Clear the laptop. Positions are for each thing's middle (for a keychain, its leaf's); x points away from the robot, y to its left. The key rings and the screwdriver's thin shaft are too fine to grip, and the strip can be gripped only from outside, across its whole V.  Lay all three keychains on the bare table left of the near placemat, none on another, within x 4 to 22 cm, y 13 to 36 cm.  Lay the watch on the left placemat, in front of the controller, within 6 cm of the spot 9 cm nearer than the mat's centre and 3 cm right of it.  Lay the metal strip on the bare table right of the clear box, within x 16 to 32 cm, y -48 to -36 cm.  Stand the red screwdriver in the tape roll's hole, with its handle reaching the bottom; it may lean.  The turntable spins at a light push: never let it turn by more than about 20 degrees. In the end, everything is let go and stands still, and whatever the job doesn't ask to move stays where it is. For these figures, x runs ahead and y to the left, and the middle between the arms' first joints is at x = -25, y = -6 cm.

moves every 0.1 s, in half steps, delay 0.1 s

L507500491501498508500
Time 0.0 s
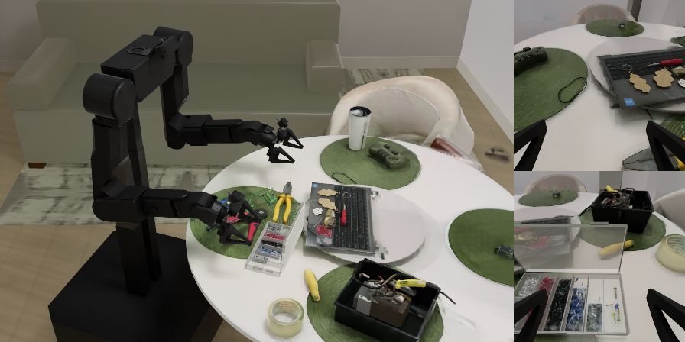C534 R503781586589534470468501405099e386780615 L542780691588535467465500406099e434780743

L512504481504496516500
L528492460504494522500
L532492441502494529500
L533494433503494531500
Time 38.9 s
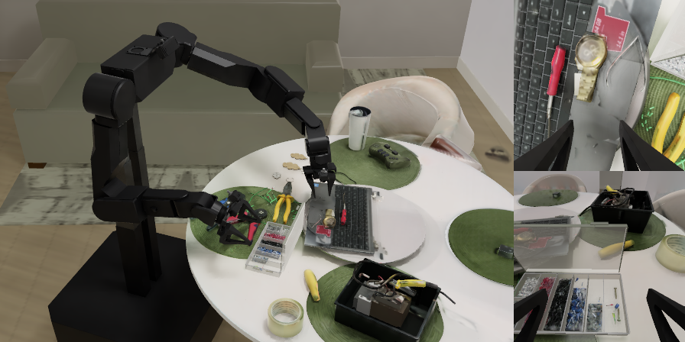C534 R503781586589534470468501405099e386780615 L558784634512595471401511494045e520714714

L531514480502504495500
L518504474500506496500
L517494472500506494500
L520490478500506494500
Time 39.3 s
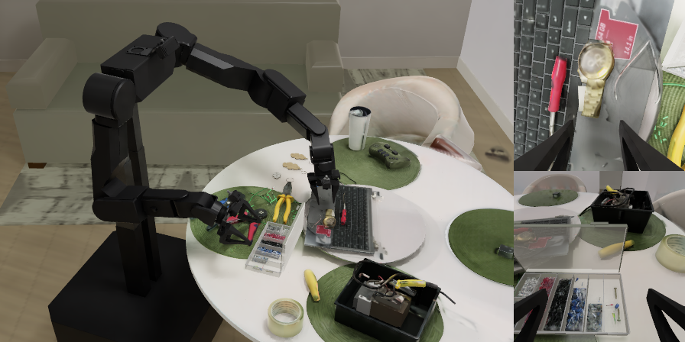C534 R503781586589534470468501405099e386780615 L561789631511595471401512499045e518713705

L521490482500504496500
L517490481
L516490479500504494500
L516490479500506494500
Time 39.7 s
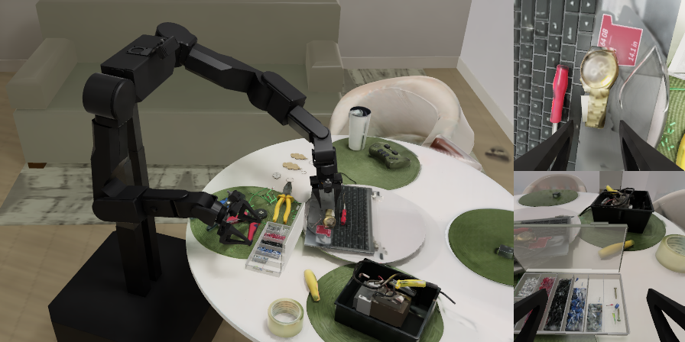C534 R503781586589534470468501405099e386780615 L563791629511595470401512502045e517713699

L513484484
L512480487
L509478490
L509478490
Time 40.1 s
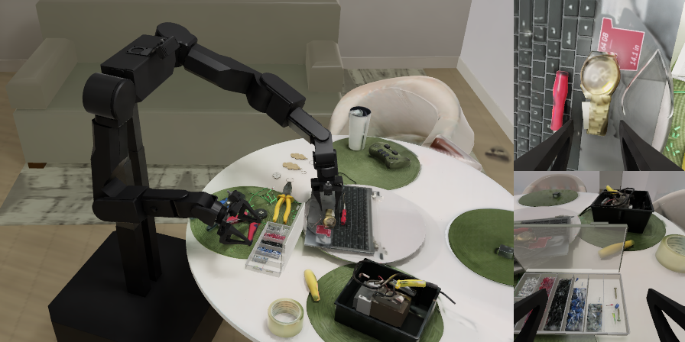C534 R503781586589534470468501405099e386780615 L563792628511595470401513504045e516712695

L509480490
L509480490
L507484491
L501492491
L496498495
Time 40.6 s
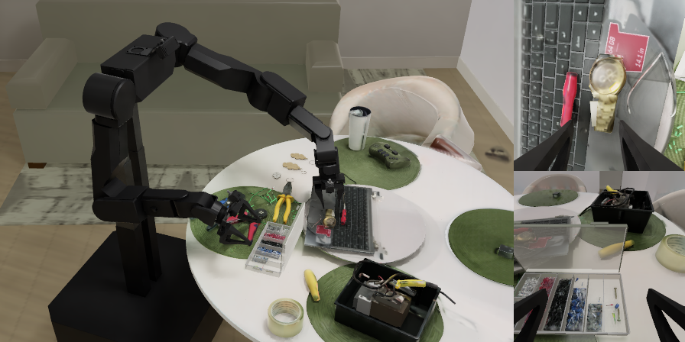C534 R503781586589534470468501405099e386780615 L565790627513594470401514504045e516711695

hold
hold
hold
L490508502
L482516502499500498500
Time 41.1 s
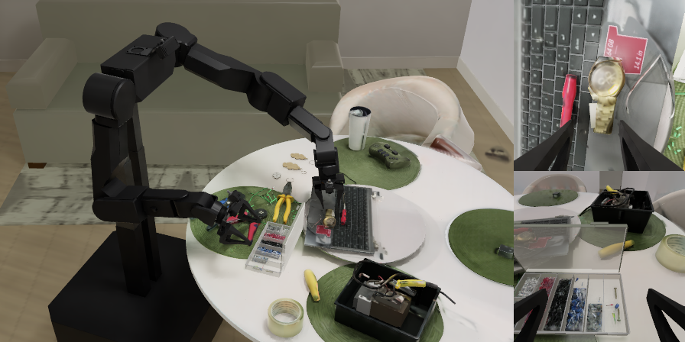C534 R503781586589534470468501405099e386780615 L565789627513594470401515504045e516711695

L482516504
L486526514
L492530514
L497530510499498503500
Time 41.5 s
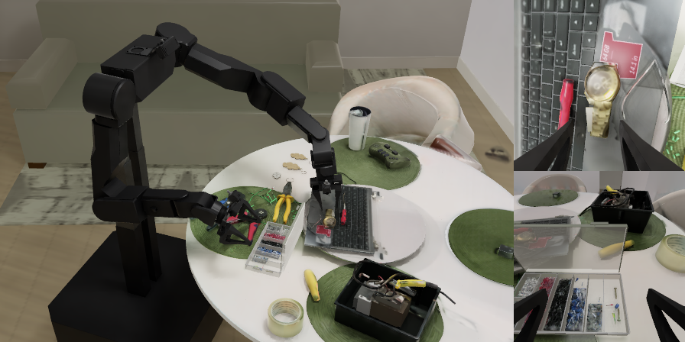C534 R503781586589534470468501405099e386780615 L563790625515594469402517504045e517711697

L499532509
L503534514503496501500
L498532505502498499500
L495530498
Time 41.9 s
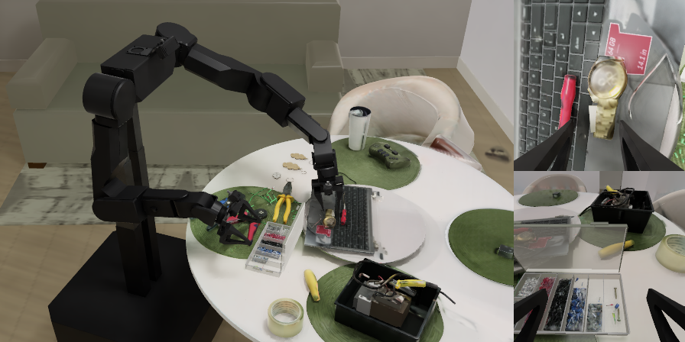C534 R503781586589534470468501405099e386780615 L565792627516593468402518504045e516712696

L496528500
L497522503
L496518508
L495518508
